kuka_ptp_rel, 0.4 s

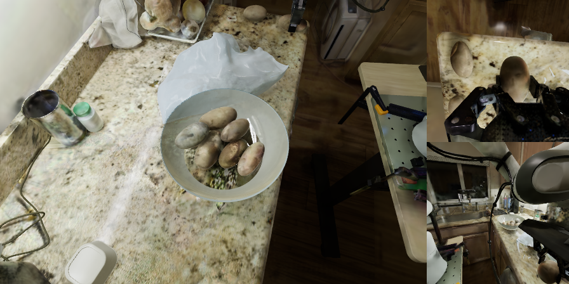R joints -6 7 -30 -130 5 137 -30, 425 -312 107, -2 -2 -100, 16 99 -2, 49. Camera 615 361 585, 4 -46 -89, -100 -7 -1

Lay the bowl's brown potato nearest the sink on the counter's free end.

PTP_REL {A1 -2.76, A2 5.89, A3 0.17, A4 0.76, A5 6.11, A6 4.20, A7 -4.06}
GRIP(9.9)
